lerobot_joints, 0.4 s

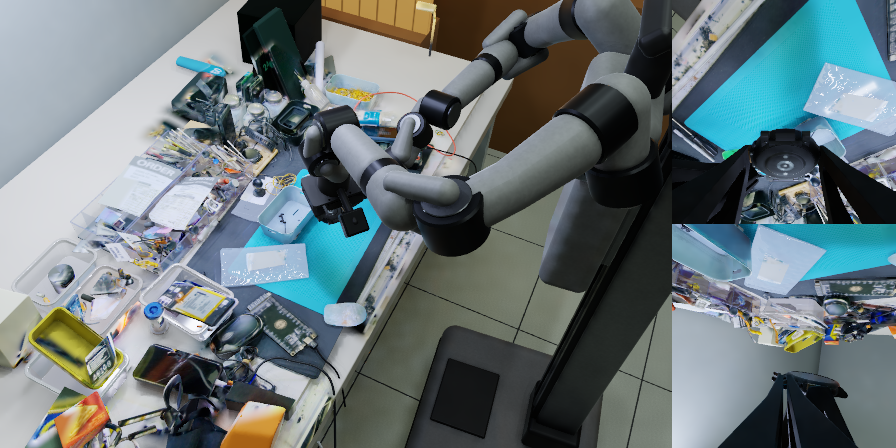R joints -37 39 -66 -125 -131 -32 -30, 421 97 167, 63 56 -53, -72 68 -15, 3. L joints -64 45 -64 -100 -108 -70 3, 427 138 170, 10 -15 -98, 70 72 -4, 49. Camera 117 905 1068, 24 -62 -75, -93 -37 1
{"right_j1.pos": -37.4, "right_j2.pos": 38.9, "right_j3.pos": -66.1, "right_j4.pos": -125.0, "right_j5.pos": -130.8, "right_j6.pos": -31.8, "right_j7.pos": -29.5, "right_grip.pos": 3, "left_j1.pos": -64.5, "left_j2.pos": 45.5, "left_j3.pos": -63.9, "left_j4.pos": -100.5, "left_j5.pos": -107.7, "left_j6.pos": -70.1, "left_j7.pos": 2.5, "left_grip.pos": 55}

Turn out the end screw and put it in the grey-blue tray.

{"right_j1.pos": -42.3, "right_j2.pos": 41.0, "right_j3.pos": -71.0, "right_j4.pos": -124.9, "right_j5.pos": -127.6, "right_j6.pos": -26.9, "right_j7.pos": -31.0, "right_grip.pos": 0, "left_j1.pos": -64.5, "left_j2.pos": 46.0, "left_j3.pos": -64.0, "left_j4.pos": -100.9, "left_j5.pos": -108.1, "left_j6.pos": -69.7, "left_j7.pos": 2.1, "left_grip.pos": 7}
